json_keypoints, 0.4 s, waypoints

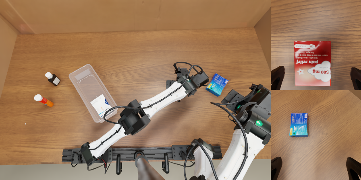R 194 -411 235, 49 -40 -77, -64 -77 0, 94. L 327 -202 71, 38 -4 -92, -8 -100 1, 95. Camera 23 29 900, 34 -1 -94, -3 -100 -1
{"right": {"points": [135.7, -362.1, 327.5, 230.7, -366.6, 234.7, 157.8, -454.5, 234.6]}, "left": {"points": [281.2, -197.3, 181.9, 323.0, -259.8, 72.1, 331.7, -145.2, 70.4]}}

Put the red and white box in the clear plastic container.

{"right": {"points": [134.2, -361.2, 328.8, 230.1, -366.3, 236.8, 156.4, -454.6, 236.7]}, "left": {"points": [293.0, -196.3, 140.0, 333.1, -254.7, 27.5, 342.1, -140.7, 29.7]}}
